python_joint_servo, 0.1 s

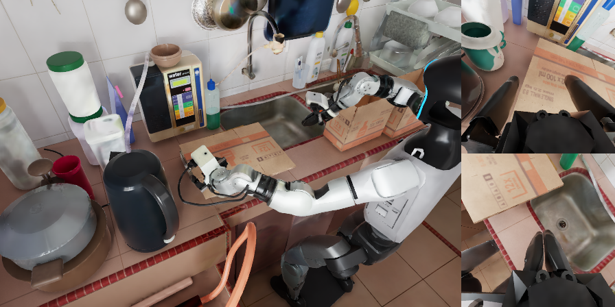R joints -78 -44 55 -1 91 63 -20, 353 -17 144, 53 38 -76, 72 -67 17, 1. L joints -43 51 19 45 -15 47 -43, 396 359 115, 83 -13 -54, 2 -96 26, 76. Camera -125 648 747, 58 -43 -69, -59 -81 0
right.servo_j([-1.368, -0.763, 0.962, -0.014, 1.595, 1.107, -0.356])
right.gripper.move(0.001)
left.servo_j([-0.742, 0.899, 0.331, 0.790, -0.254, 0.822, -0.744])
left.gripper.move(0.076)

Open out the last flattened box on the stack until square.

right.servo_j([-1.157, -0.493, 0.911, 0.032, 1.683, 0.848, -0.821])
right.gripper.move(0.000)
